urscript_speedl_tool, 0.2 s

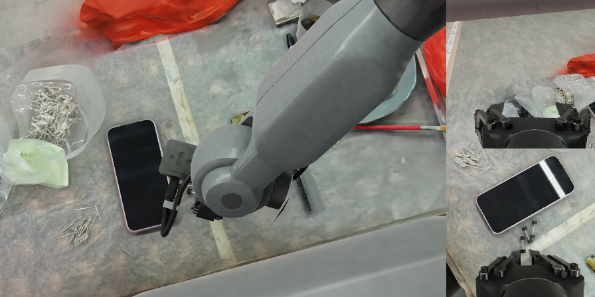R -27 1077 144, -14 99 3, 24 0 97, 16. L -386 872 83, 0 60 80, 100 -2 1, 89. Camera 1092, 0 98 19, 100 0 0

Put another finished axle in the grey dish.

speedl(in_tool([-0.001, -0.001, 0.005, 0.01, -0.02, -0.01]), a=5) # right
rq_move(255) # right
speedl(in_tool([0.000, 0.000, 0.000, 0.00, 0.00, 0.00]), a=5) # left
rq_move(0) # left
